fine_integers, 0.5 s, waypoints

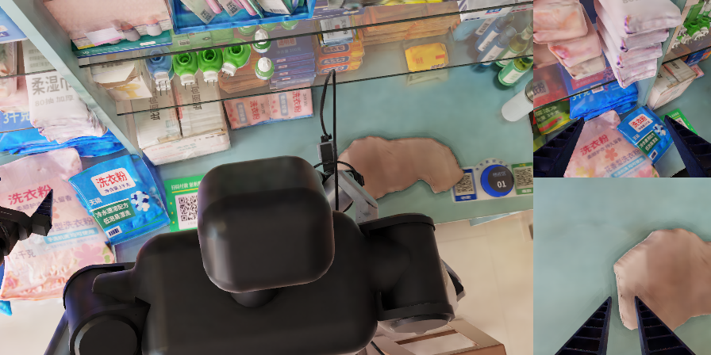R 230 -231 40, 34 -19 -92, 1 -98 20, 31. L 253 406 396, 76 -33 -56, -39 -92 2, 103. Camera -5 -16 1628, 16 -3 -99, -15 -99 0
22962,-23133,4023,28980,727,5116,3122,25275,40612,39602,25562,-5012,13575,10340

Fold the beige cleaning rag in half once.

23027,-23088,2842,28959,763,5114,2620,25275,40612,39602,25562,-5012,13575,10340
